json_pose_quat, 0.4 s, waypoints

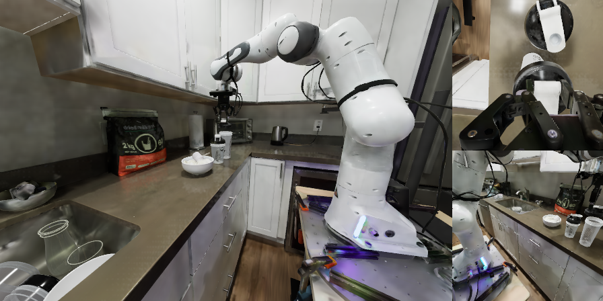R 598 -348 263, 0 -3 -100, 99 13 0, 41. Camera 236 522 284, 36 -90 -23, -93 -37 1
{"arm": {"position": [0.598, -0.348, 0.263], "rotation": [0.010, 0.658, 0.753, -0.009], "gripper": 0.041}}

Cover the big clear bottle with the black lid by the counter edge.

{"arm": {"position": [0.605, -0.361, 0.263], "rotation": [0.000, 0.640, 0.768, 0.000], "gripper": 0.001}}
